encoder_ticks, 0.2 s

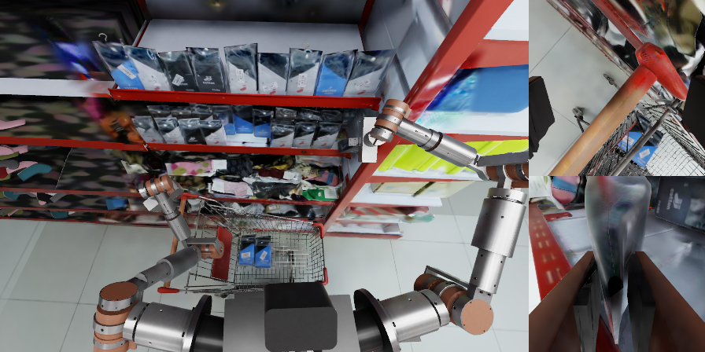R joints 29 58 -2 -84 79 103 -24, 550 -335 808, 51 -24 -83, 84 -5 53, 13. L joints -123 -106 73 -120 30 127 -20, 472 457 530, 30 3 -95, 60 -78 17, 72. Camera 25 55 1538, 48 -2 -88, -4 -100 0
2375,2711,2023,1090,2945,3218,1775,13,644,838,2884,686,2385,3495,1821,72

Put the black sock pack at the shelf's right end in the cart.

2379,2710,2025,1084,2950,3224,1785,0,644,838,2884,686,2385,3495,1821,72
